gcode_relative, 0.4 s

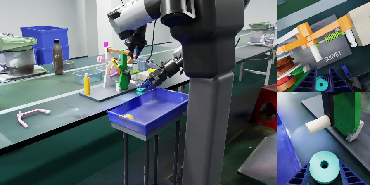R 330 9 25, 44 75 -50, 86 -51 0, 52. L 437 -44 177, 32 -13 -94, -37 -93 0, 24. Camera -569 1004 473, 64 -69 -33, -73 -68 1

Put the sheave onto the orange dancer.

T1 G91 G1 X0.3 Y-0.3 Z23.0 A0.0 B0.0 C0.0 S10.3
T2 G91 G1 X0.0 Y0.0 Z0.0 A0.0 B0.0 C0.0 S24.9
